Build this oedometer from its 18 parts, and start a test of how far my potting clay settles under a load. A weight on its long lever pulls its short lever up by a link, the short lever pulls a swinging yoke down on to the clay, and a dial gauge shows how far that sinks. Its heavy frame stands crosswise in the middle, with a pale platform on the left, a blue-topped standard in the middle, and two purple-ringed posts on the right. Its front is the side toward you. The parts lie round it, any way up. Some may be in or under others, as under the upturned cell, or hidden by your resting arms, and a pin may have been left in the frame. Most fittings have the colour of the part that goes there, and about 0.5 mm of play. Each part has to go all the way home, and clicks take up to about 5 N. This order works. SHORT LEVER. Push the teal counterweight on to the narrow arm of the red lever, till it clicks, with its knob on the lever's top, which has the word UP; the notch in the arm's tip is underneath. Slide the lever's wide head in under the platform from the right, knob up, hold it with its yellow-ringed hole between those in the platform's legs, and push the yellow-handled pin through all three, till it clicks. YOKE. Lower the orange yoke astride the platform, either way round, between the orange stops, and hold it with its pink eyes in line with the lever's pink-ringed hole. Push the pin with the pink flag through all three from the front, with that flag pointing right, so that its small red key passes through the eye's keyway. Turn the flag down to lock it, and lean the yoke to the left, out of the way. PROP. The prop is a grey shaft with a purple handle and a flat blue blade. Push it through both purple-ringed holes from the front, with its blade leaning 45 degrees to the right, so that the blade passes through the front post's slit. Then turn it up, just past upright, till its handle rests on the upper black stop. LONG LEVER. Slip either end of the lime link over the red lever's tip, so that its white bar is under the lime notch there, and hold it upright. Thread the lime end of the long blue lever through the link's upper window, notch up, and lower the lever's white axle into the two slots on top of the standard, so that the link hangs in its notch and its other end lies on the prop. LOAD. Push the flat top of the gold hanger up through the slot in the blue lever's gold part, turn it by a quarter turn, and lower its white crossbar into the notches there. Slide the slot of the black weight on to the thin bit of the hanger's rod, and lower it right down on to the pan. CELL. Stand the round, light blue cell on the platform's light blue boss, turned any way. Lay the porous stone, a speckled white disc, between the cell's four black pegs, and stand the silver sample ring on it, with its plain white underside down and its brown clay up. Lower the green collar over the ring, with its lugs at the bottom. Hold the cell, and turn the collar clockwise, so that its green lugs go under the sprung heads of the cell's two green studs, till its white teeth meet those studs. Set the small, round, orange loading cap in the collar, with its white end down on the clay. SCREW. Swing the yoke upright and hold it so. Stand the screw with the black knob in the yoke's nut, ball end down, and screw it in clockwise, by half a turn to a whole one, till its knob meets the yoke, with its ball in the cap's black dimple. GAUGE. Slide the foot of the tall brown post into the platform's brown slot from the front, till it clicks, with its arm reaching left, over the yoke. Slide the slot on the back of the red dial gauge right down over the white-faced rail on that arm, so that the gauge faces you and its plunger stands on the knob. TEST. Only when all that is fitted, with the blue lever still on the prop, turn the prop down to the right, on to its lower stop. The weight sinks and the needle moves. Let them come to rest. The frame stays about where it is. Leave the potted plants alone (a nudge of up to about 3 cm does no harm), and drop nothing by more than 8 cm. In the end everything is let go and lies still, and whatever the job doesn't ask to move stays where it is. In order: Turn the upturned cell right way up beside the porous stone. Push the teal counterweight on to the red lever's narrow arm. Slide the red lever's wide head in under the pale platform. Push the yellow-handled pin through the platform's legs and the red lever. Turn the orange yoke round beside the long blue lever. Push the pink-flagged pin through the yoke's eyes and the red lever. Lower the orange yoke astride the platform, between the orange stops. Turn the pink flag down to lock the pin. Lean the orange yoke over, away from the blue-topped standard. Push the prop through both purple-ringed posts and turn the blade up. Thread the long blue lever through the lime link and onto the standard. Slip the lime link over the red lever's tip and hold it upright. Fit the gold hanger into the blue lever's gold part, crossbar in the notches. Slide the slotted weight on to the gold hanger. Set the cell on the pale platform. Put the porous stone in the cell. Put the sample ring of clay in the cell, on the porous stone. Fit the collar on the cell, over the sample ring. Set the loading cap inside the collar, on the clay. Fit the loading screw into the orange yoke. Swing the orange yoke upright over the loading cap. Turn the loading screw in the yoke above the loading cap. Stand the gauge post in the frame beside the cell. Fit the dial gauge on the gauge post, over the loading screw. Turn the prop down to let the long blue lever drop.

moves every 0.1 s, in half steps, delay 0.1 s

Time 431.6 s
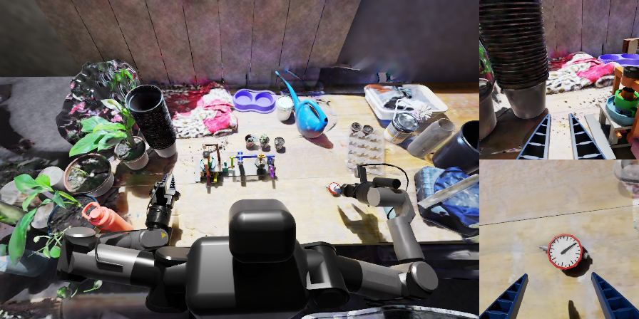C559 R621768370482585549598517507069e630704272 L427745376506506600600503494019e385689285

R497550527506454466500
R495530517503474483500
R497508505500494498500
hold
